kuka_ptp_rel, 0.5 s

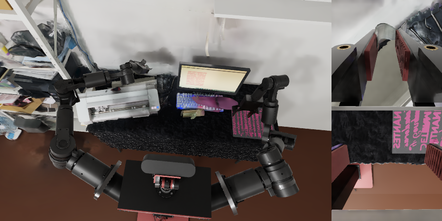R joints -69 61 126 -111 44 142 16, 446 -431 213, 2 1 -100, 0 -100 -1, 86. L joints 10 51 -15 -80 -54 58 -42, 736 205 248, 62 -17 -77, -48 -85 -20, 20. Camera -160 6 1352, 46 3 -89, 9 -100 2

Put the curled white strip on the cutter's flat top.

L: PTP_REL {A1 1.81, A2 -23.86, A3 3.30, A4 -24.83, A5 -4.51, A6 -3.66, A7 0.28}
L: GRIP(18.1)
